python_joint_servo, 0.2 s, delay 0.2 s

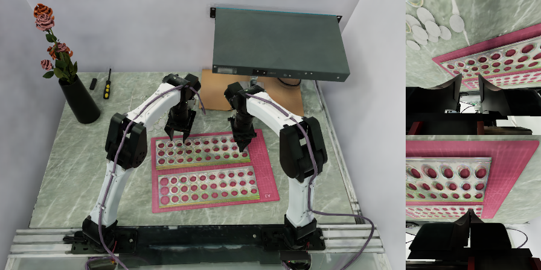R joints 24 115 91 -67 0 18, 312 -156 68, -1 -1 -100, 11 -99 1, 0. L joints -31 137 125 -80 0 -17, 359 75 61, -2 1 -100, -25 -97 0, 42. Camera -170 6 949, 52 -2 -85, -2 -100 1
right.servo_j([0.421, 2.015, 1.596, -1.167, 0.001, 0.308])
right.gripper.move(0.000)
left.servo_j([-0.546, 2.390, 2.186, -1.392, 0.003, -0.299])
left.gripper.move(0.042)

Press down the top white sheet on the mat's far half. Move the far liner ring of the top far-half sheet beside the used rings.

right.servo_j([0.501, 2.133, 1.731, -1.195, -0.005, 0.407])
left.servo_j([-0.481, 2.294, 2.023, -1.328, 0.000, -0.133])
left.gripper.move(0.043)
